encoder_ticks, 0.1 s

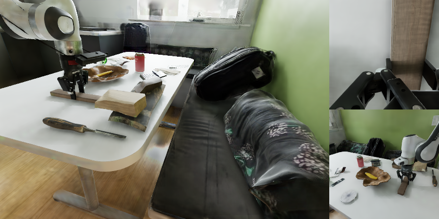R joints -19 34 24 -127 -30 156 -80, 520 78 15, -2 0 -100, -95 -31 2, 48. Camera 181 -561 302, 76 46 -47, 54 -84 6
1836,2437,2316,603,1708,3824,1140,48

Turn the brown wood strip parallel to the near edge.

1841,2434,2312,600,1703,3831,1152,8
